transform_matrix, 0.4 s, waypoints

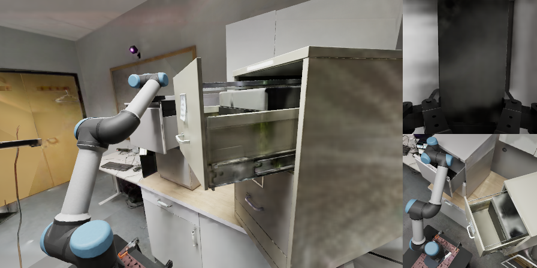R 570 269 518, 0 -13 -99, -100 8 -1, 54. Camera -163 -590 669, 80 55 -23, 55 -83 -6
matrix: -0.084 -0.996 -0.003 0.570 -0.988 0.084 -0.128 0.269 0.127 -0.007 -0.992 0.518; gripper: 0.054

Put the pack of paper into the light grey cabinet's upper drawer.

matrix: -0.084 -0.996 -0.003 0.569 -0.988 0.083 -0.127 0.269 0.127 -0.007 -0.992 0.519; gripper: 0.077
